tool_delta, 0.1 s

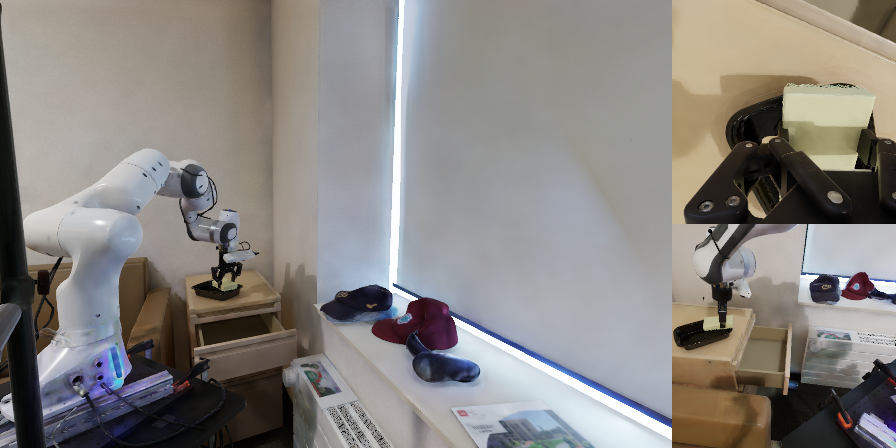R -492 472 1454, -10 99 11, -69 1 -72, 57. Camera 531, 0 13 99, 100 -1 0

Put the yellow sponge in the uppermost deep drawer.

R601537472502501512460
